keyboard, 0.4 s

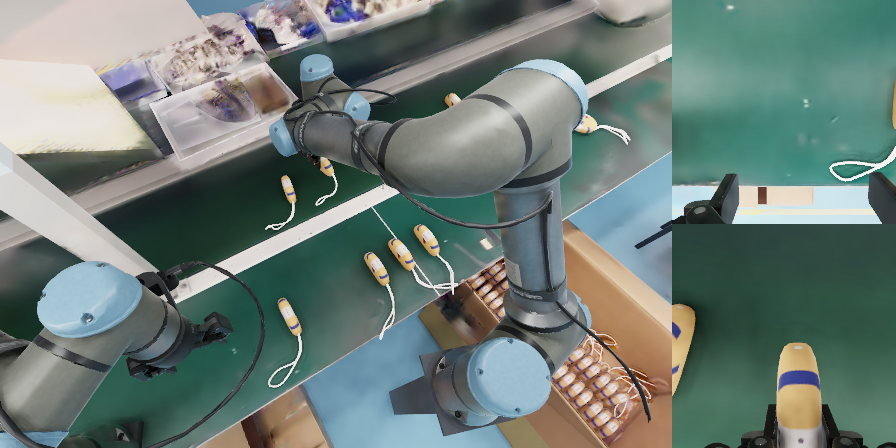R -44 765 669, 0 100 -1, 75 1 67, 27. L -245 621 96, 0 100 0, 86 0 51, 88. Camera 822, 0 86 51, 100 0 0

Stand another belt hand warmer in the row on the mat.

R> d19 r40 s88 e3 x27 L> x1
